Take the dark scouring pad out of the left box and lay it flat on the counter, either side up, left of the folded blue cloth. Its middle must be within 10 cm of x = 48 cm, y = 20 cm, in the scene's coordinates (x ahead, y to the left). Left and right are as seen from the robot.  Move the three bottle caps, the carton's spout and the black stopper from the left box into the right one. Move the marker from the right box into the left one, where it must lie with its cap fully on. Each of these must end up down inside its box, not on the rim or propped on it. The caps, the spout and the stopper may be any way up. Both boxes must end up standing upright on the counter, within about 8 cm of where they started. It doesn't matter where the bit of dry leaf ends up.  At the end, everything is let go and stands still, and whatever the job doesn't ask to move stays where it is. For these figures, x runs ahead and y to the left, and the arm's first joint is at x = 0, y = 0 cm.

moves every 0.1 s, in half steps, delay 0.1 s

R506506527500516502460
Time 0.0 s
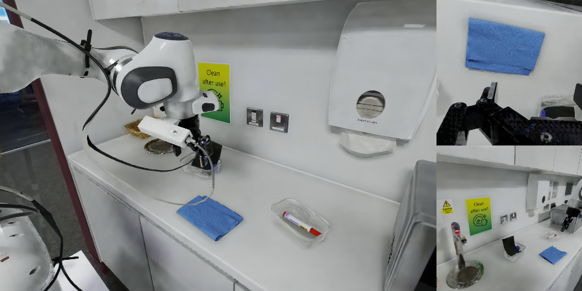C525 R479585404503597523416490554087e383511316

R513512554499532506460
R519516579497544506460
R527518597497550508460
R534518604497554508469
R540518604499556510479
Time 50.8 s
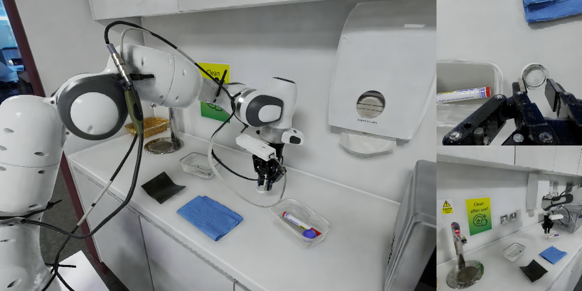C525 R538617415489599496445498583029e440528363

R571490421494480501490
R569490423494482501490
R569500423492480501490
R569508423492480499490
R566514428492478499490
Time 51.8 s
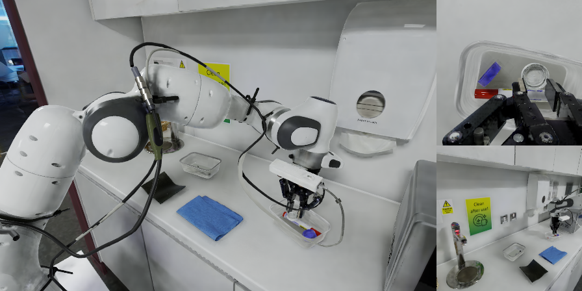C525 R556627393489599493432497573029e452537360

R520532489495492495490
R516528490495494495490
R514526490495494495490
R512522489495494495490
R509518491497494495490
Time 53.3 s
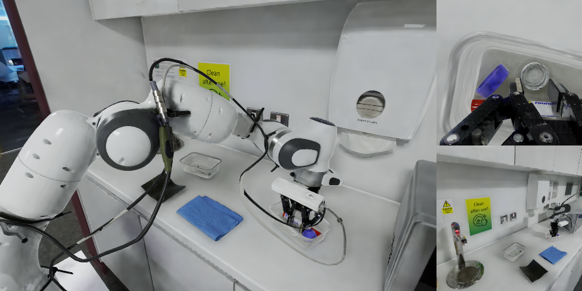C525 R558640392489599492430498571038e455542361

R503496494
R503496496
R500496498
R498496498
R498496498
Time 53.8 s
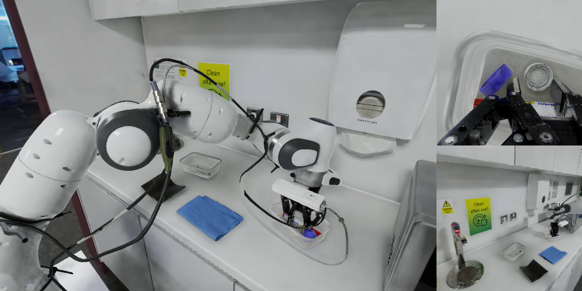C525 R559640392491599491429500570041e455542361

R498496498
R498496498
R498496500
R498496500
R498496500
R498496500
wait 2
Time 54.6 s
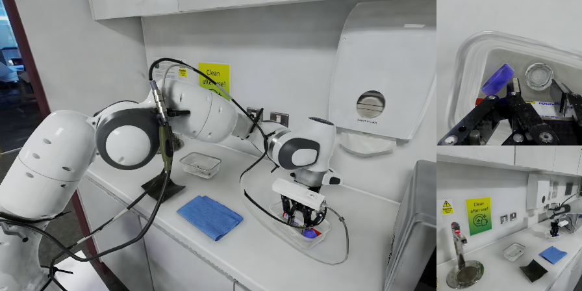C525 R559639391491599491429500570041e455541361

hold
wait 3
R498466500
R498432502
R498424502500514500500
R498428502500530498500
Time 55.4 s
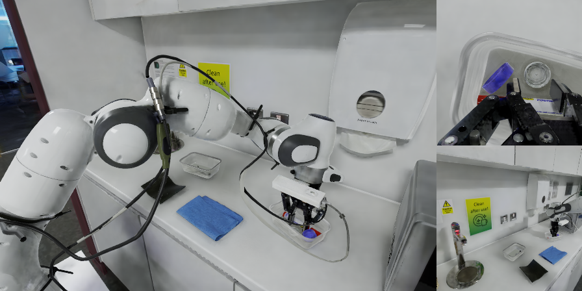C525 R559635391491599491429500570041e454540361

R498448502502544498500
R497466506502552498500
R497476510504556499500
R494480513506558499500
R492482515506558499500
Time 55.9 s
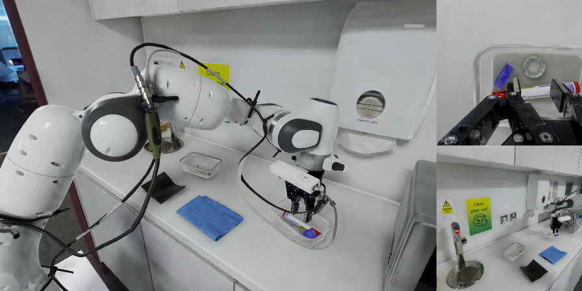C525 R560626390493600493449503586041e451536360

R492482515508560499500
R492482517508560499500
R491484519508560499500
R493486519506558497500
R495488522506558497500
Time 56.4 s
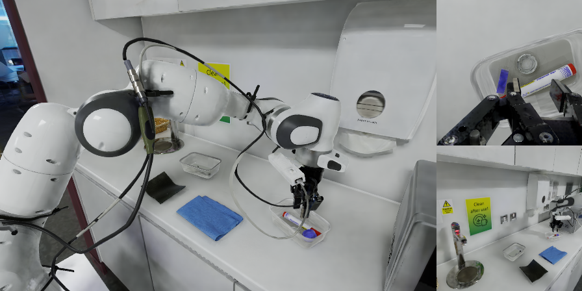C525 R559622391494600497481502598041e450534360

R497492524507558495490
R496494526509560495490
R496496526509560495492
R496498526509560495500
R496500526509558495500
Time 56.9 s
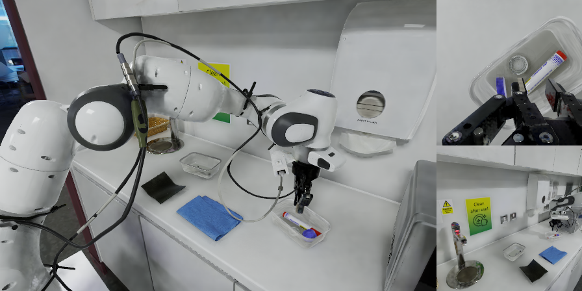C525 R559620394496600501516500599030e447532361

R496500528507558495500
R496502530507560495500
R496504532507560493500
R496506532509558493500
R496506530509554495500
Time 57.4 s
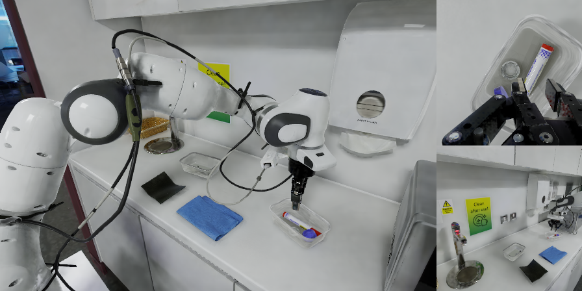C525 R558620397501600502548498588030e444531362

R496506526508544497500
R497506524508540497500
R498506526508542497500
R498506526506540497500
R499504522506528497500
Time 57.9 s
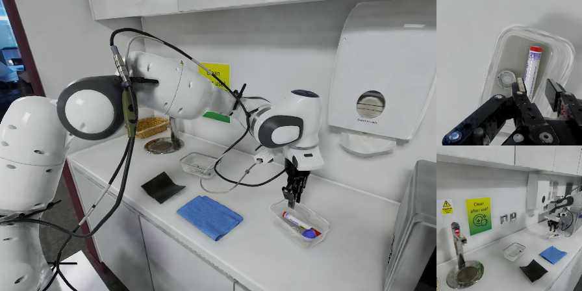C525 R558621400504600504569495572030e442529363

R500504518506518499500
R500502514506510499500
R500500512506508499500
R502500512506506499500
R500500514506506499500
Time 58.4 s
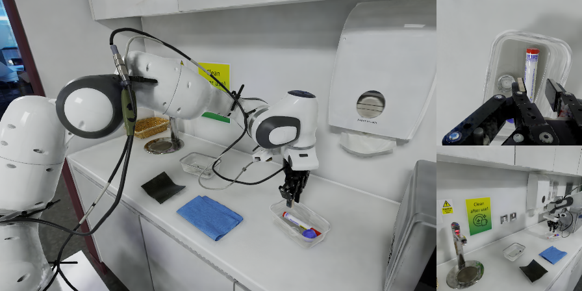C525 R557621401505600504574494567030e441529364

R500502512504504501500
R501502508
R501502504
hold
hold
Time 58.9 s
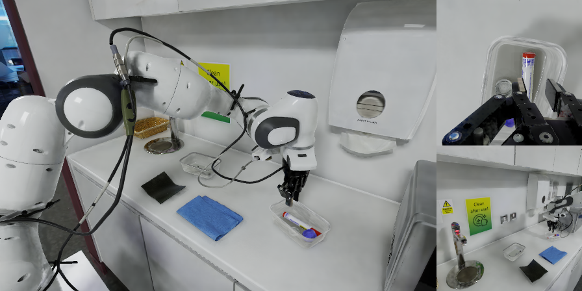C525 R557621402505600506576492565030e441529364

hold
R502524502505500493500
R499546504510500487500
R496544501508500489500
R490548501507498493500
R490540503505496495500
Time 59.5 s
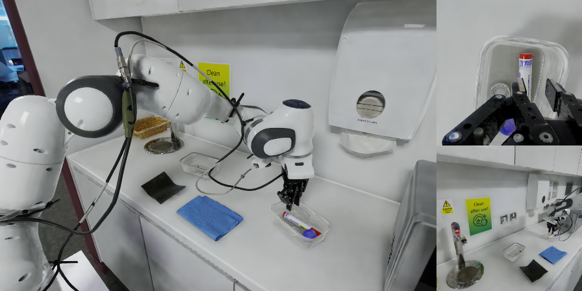C525 R558627403511599509577486562030e441529364

R491536505505494497500
R493526505504494499500
R497524506502492498500
R501524506502492498500
R503524506502494498500
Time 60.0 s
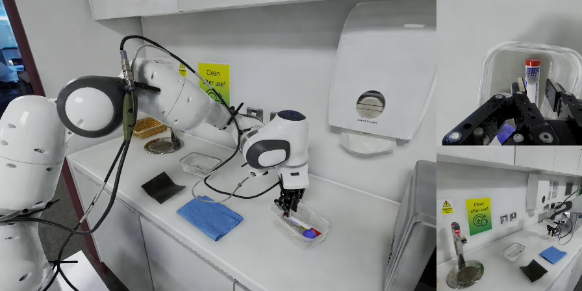C525 R557633403512599510577484562030e441529365

R505526507502494500500
R505528507500494500500
R507528507500494500500
R509528507500494500500
R509522507500494500500
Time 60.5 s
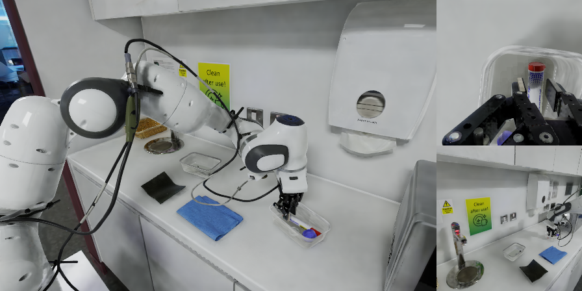C525 R557636403512599511577484562030e441530365

R509516505500492498500
R509510505502492498500
R509506505502494498500
R507506505502494500500
R505506505500494500500
